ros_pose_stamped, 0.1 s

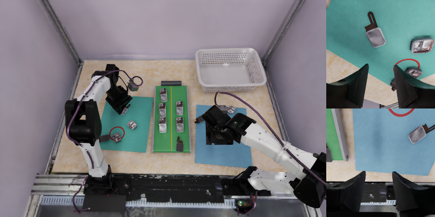R 171 -175 120, 38 -1 -93, 0 -100 1, 54. L 364 288 71, 9 -14 -99, -75 -66 2, 48. Camera -157 25 954, 51 3 -86, 1 -100 -3
right_pose: {position: {x: 0.1706, y: -0.1746, z: 0.1203}, orientation: {x: 0.982, y: 0.001, z: 0.191, w: 0.005}}
right_gripper: {position: 0.0537}
left_pose: {position: {x: 0.3640, y: 0.2877, z: 0.0711}, orientation: {x: 0.908, y: -0.409, z: 0.072, w: 0.046}}
left_gripper: {position: 0.0478}

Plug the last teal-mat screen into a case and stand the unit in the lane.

right_pose: {position: {x: 0.1707, y: -0.1748, z: 0.1202}, orientation: {x: 0.981, y: 0.001, z: 0.191, w: 0.005}}
right_gripper: {position: 0.0539}
left_pose: {position: {x: 0.4059, y: 0.2677, z: 0.0521}, orientation: {x: 0.974, y: -0.225, z: 0.015, w: 0.000}}
left_gripper: {position: 0.0476}
